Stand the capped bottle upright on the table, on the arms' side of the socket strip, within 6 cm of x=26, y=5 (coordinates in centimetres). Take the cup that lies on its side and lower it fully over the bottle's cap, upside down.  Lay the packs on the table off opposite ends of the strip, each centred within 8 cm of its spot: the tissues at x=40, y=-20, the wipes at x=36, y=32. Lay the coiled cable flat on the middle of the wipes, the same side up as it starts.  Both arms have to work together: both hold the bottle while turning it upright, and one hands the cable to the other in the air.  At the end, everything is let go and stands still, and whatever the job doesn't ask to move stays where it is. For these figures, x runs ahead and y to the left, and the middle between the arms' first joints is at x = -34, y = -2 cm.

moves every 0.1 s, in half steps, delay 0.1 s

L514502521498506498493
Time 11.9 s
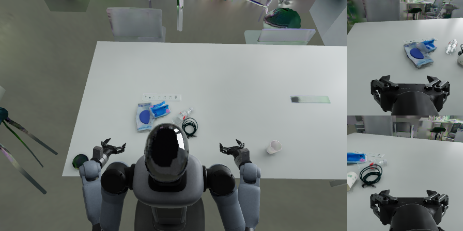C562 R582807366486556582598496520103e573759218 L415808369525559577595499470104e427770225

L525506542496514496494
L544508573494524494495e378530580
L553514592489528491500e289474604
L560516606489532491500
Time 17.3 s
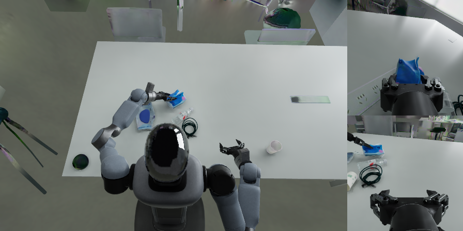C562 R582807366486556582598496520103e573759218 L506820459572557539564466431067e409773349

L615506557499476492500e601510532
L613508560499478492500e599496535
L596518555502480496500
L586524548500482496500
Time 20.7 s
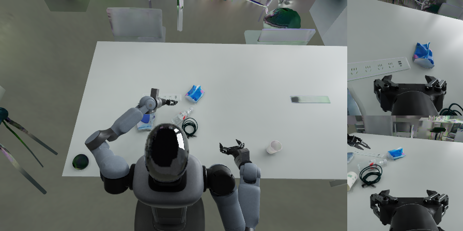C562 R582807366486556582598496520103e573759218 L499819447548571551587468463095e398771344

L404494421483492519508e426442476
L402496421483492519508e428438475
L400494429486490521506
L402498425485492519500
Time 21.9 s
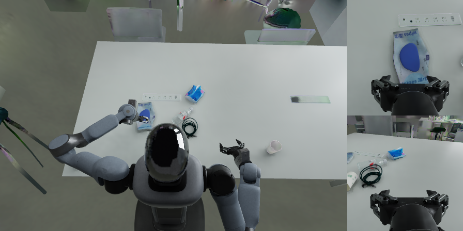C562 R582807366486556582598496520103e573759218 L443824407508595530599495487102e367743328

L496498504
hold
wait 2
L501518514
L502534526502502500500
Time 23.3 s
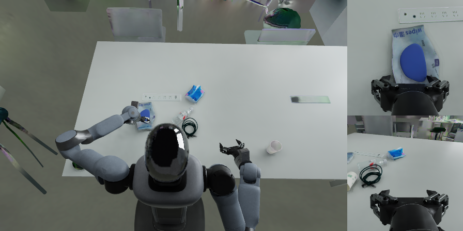C562 R582807366486556582598496520103e573759218 L444840416508595531599496487102e371745334

L498504498500502500486
L496504498500500500486
L494506496498500502486
L494508494498500502486
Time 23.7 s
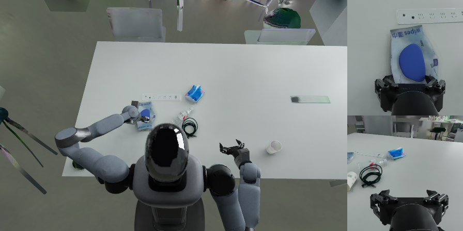C562 R582807366486556582598496520103e573759218 L445840416510595531599494486091e371742336

L494508494498500502493
L496508494498500502493
L496508494498500502493
L496506494
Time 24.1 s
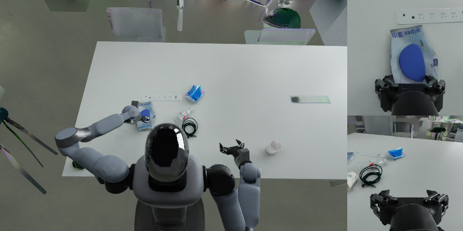C562 R582807366486556582598496520103e573759218 L444840416509595531599495486091e371742336

L496506494
L496506496
L496506496
L496506496
L494506494
R479508514496498506489 L494486496
R458516527491496513489 L494464496
R428524550486492521471e571538561 L480452526500492500490
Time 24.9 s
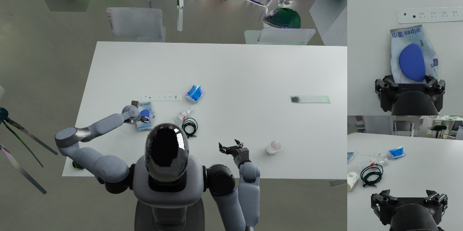C562 R579809367484558580598500520098e577761221 L443839415508595529599496487091e371741336

R409530563482490527477e617518583 L472446556504486498490
R397536568482490529464 L450462582504478498490e506470522
R399544566480490530475 L441480589502474498490e512474529
R404546561480488528465e617496634 L431490596502472500490
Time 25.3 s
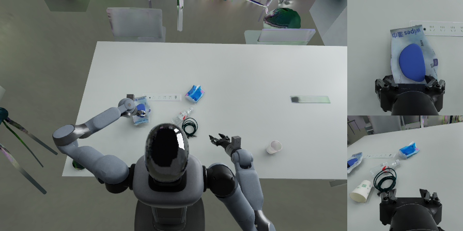C562 R560814380467562572594523524061e597765238 L435832425505595530600495498091e371738338

R417544563482490523476e582508632 L433494595502472500490
R444540550489494513485 L433494595502472500490
R463534541496498504500 L433492597504472500490
R484520521e523492540 L435494593504474500490
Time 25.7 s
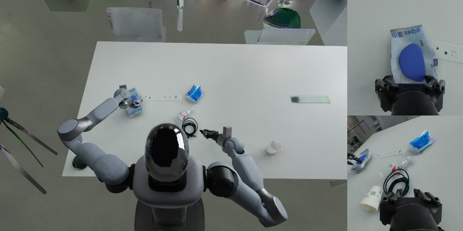C562 R545822390454563563589538526032e612766259 L422832443499595531598496517091e376737345

R494506506e538466529 L440498587502476498490e538490545
R504504500 L459506565502484498490e533486540
L470510548502492500490
Re519478515 L488508525
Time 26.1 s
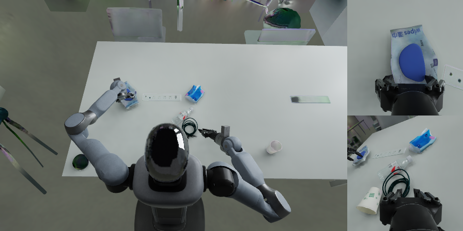C562 R543823392454563563589538526032e615763264 L412834457495595531595495530091e382736352

Re519478515 L499500510
L502496504
L506494504
L506494504
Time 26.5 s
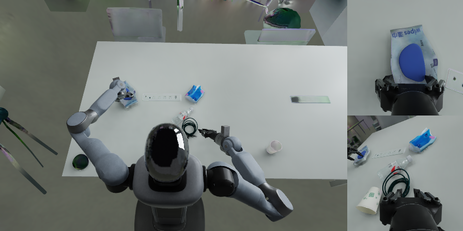C562 R543823392454563563589538526032e617761265 L410835458495595531595495531091e384736354

L506494504
L506496504
L504496504
L502496502
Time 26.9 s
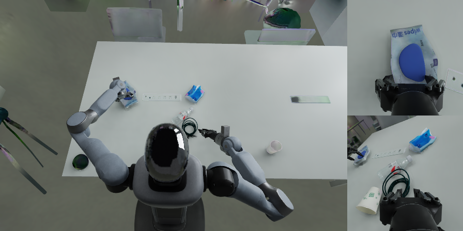C562 R543823392454563563589538526032e618761265 L411835459495595531595495531091e384736354

hold
hold
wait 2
L500516498
L500532496
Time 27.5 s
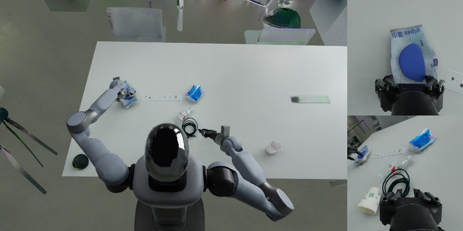C562 R543823392454563563589538526032e618761265 L411834459495595532595495530091e384736354

L500538494
L497536492
L496520498500500500514e503488508
L496508498500500500513e501480508
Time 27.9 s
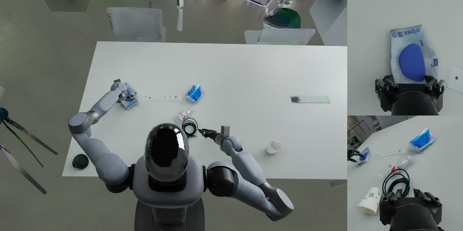C562 R543823392454563563589538526032e618761265 L412840459496595532595494530091e385738354

L496506494498498502510
L500504496
hold
hold
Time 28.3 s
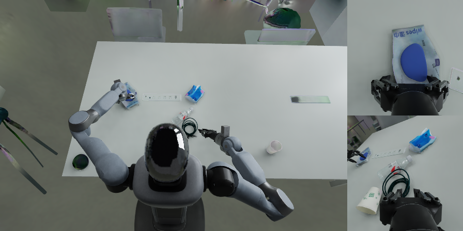C562 R543823392454563563589538526032e618761266 L411840458495595532595495531103e385736355

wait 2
R491512513 L501478490
R482526525 L501454484
R474534532e502518548 L516424471506502498495
R474538532498502500500e504512554 L531408460512502495495
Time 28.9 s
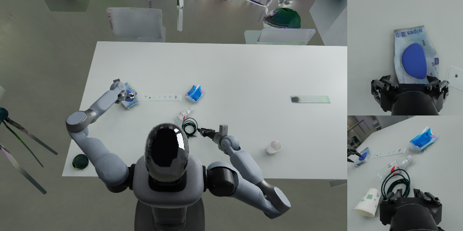C562 R541827395454563563589538526032e616764269 L411835455494595532595495531102e381733352

R478534528 L560414441519502492483
R480528526 L583422429525500490485
R486520521500500500491e503504534 L596432416527502488482
R489518517500500500491e511492535 L600434412529504486482
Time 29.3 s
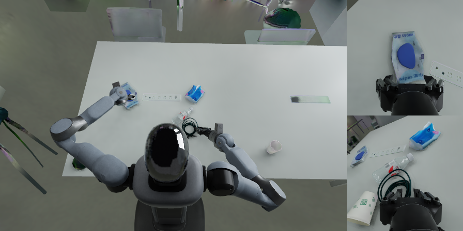C562 R536833401455563563589539525031e616768277 L421818445498589545594486532086e370729340

R495510508500500500482 L598436412529502488482
R496506502500500500484 L596438414527502488482
R500500500500500500486e513482513 L594442419527502488482
R500500500500500500489e517478517 L585446425527502488482e490520471
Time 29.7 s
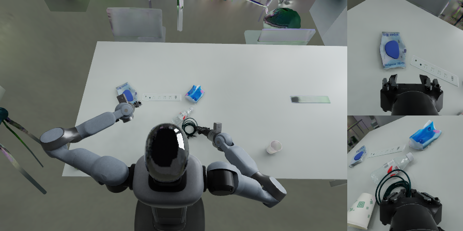C562 R535834402455563563589539525014e617767281 L436807431504579561592473529065e364727329

R500502498500500500494 L565478455517502493482e499526490
R498502498500500500494 L541504487508502495485
R500502498500500500494 L516508505504500498491
Re511486509 L500504504
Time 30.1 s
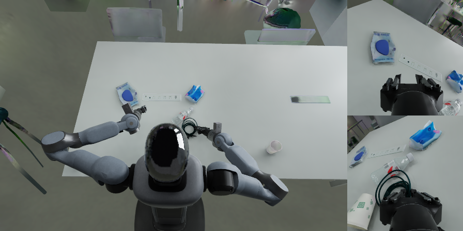C562 R535834402455563563589539525014e619765282 L449801423509569571590464524041e364731327

Re511486509
hold
hold
hold
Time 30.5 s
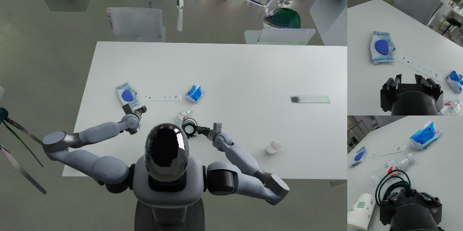C562 R535834402455563563589539525014e620763283 L449802423509569572590464524039e364732328

R504476500
R506452500
R504416506
R500398506
R466406527e509488537
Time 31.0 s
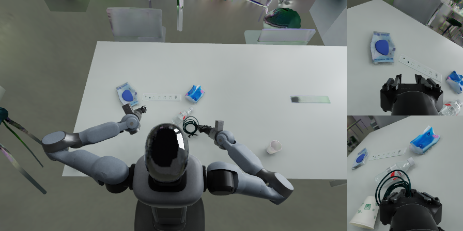C562 R537825402455564562589539524014e622760285 L449802424509569572590464524039e364732328

R429426546e483532565
R398450558
R388468563
R383484567
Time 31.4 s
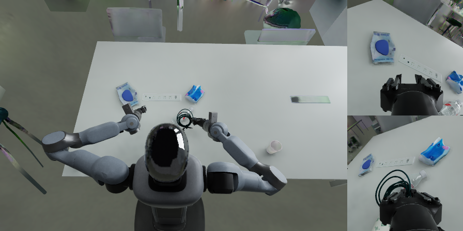C562 R523814410456564563589538524014e617766296 L449802424509569572590464524039e364732328

R385488571e428552610
R387492569e430530612
R391494570
R387498569
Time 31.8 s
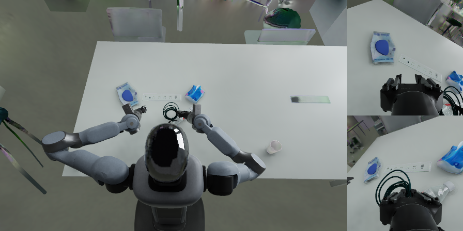C562 R500813423455563563589538525014e601778316 L449802424509569572590464524039e364732328

R389498569
R395498566e425494592
R402500562e435478589
R432498551
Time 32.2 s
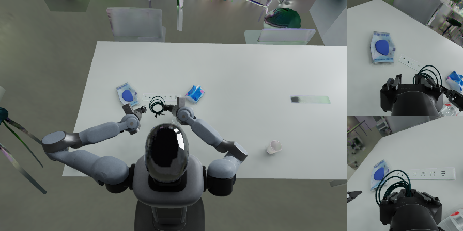C562 R477813435454563563588539525014e584782333 L449802424509569572590464524039e364732328

R449500536
R478498522
R493496511e505484518
R502496506e513484511
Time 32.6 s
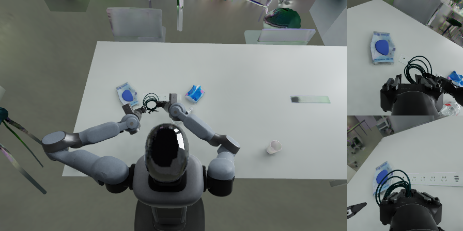C562 R468814440454563562589539525014e576780341 L449802424509569572590464524039e364732328

R502494506
R500494504
R500494504
R500494504
R500496502
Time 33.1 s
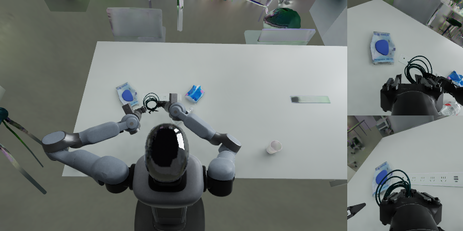C562 R469813441455563563589539525014e577778342 L449802424509569572590464524039e364732328

hold
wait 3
L503514516500498500500
L504530532502496498500
L503542540502494498500
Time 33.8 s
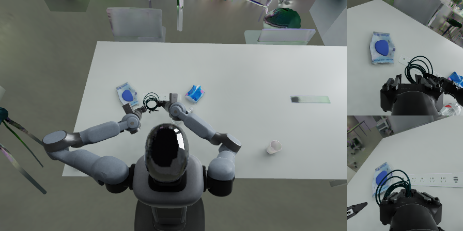C562 R469813441455563563589539525014e577778342 L449802425508569572590463525039e364732328

L499548540500492500500
L501542538500494500500
L500536532500494500500
L498528524500496500491
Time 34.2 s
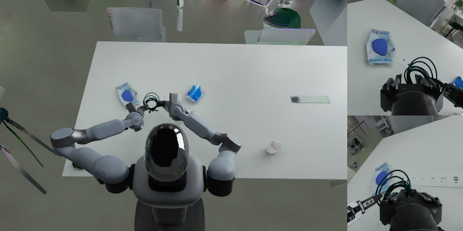C562 R469813441455563563589539525014e577778342 L450811434506568573588462528039e369737335

L502524520500500500491e511520507
L497514512498500500482e504514500
L498506504498500500482
L500500500500500500483
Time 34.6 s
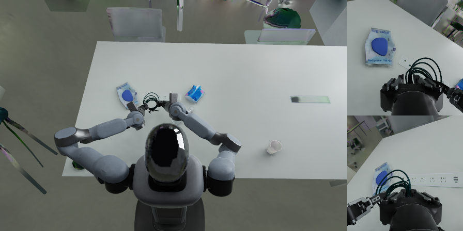C562 R469813441455563563589539525014e577778342 L450814437505568573588462529024e371740336

L502502498500500500486
L502502498500500500489
L500504498498500500491
L500504498498500500495
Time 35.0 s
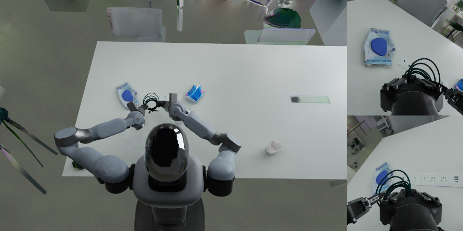C562 R469813441454563563589539525014e577778342 L451814437506567574588461529010e371740336

L498502498500500500495
L498502498500500500495
hold
R502498502500500502521
R502498500500500502521
R500500500500500500516e511486509 L500500500500500500492
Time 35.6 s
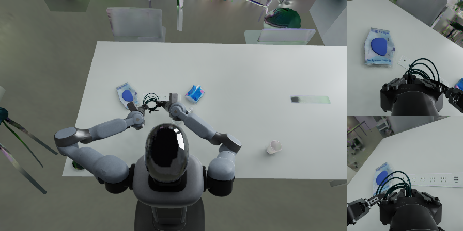C562 R469813441454563563589539525023e578778342 L450815437506568573588462529007e371740336

R498504496500500500505e509486511 L502496502500500500495
R511488485 L502496502
R522474468 L502494504
R536452451498502502509 L502496504
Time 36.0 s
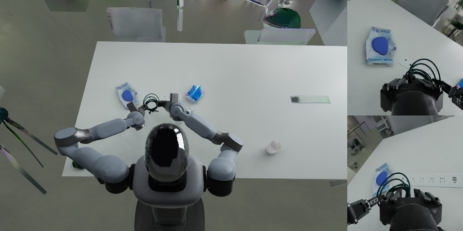C562 R471811440455563563589539525033e581776342 L450815437505568573588462529005e371740336

R547442438496502506509e573470480
R565444435489506519506e591466461 L481500511
R581452436482512525500 L462502523
R592464439476516532509 L425504544500496504496
